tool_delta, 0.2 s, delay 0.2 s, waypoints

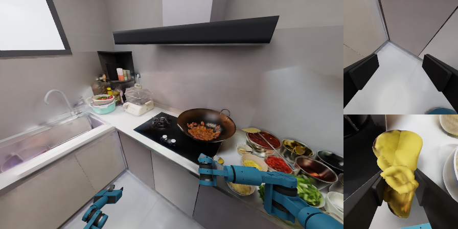R 279 652 481, 44 76 48, 74 0 -67, 34. L -404 920 474, 1 67 74, 100 -3 1, 72. Base. Camera 701, 0 50 87, 100 -1 0

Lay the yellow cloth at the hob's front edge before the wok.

R510501482502499499466 L500500500500500500500 B500500500
